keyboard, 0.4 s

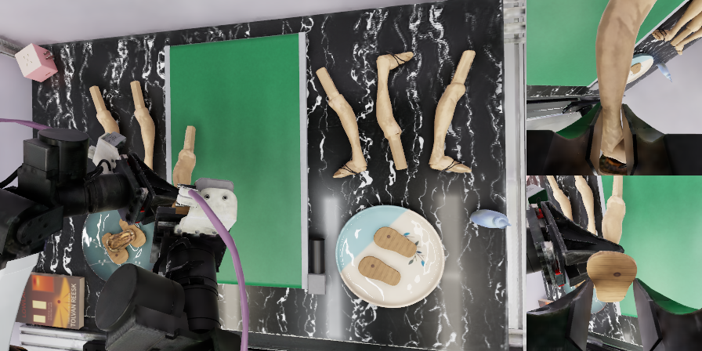R -212 448 -74, -34 69 64, 85 51 -11, 42. L -253 513 -49, 52 85 8, 58 -42 70, 20. Camera 705, -20 98 -1, 98 20 0

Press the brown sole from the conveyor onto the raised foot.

R> a1 f3 w3 x42 L> a1 w2 x20
